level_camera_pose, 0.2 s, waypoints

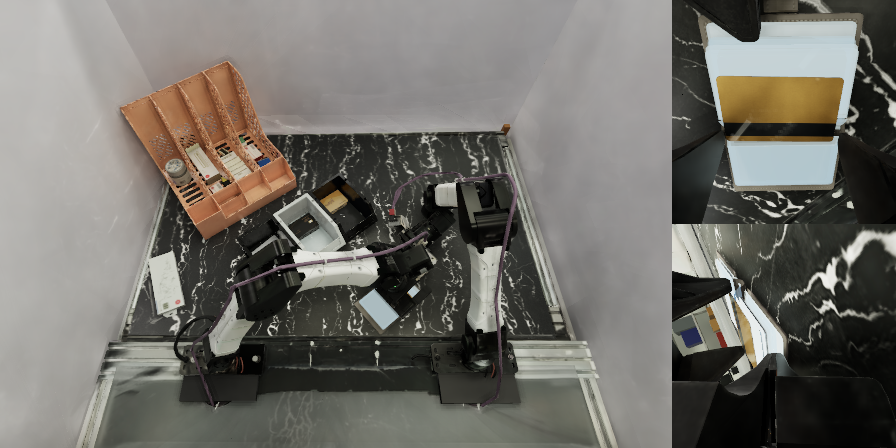R 172 949 410, -70 51 -50, 40 86 32, 0. L 126 932 338, 28 93 22, 63 -1 -78, 91. Camera 962, -2 86 51, 100 2 0
R543737352430551450540586532000 L532733334528593522563499422091

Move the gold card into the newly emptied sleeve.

R543739353431553451540585535000 L531734334528593522563499423092
